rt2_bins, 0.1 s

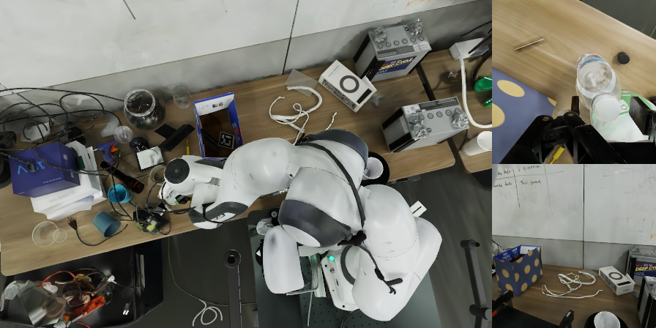R 267 505 193, -1 -1 -100, -57 82 0, 58. Camera 74 339 1309, 25 -1 -97, -7 -100 0

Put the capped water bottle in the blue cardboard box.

0 128 128 128 128 127 128 204
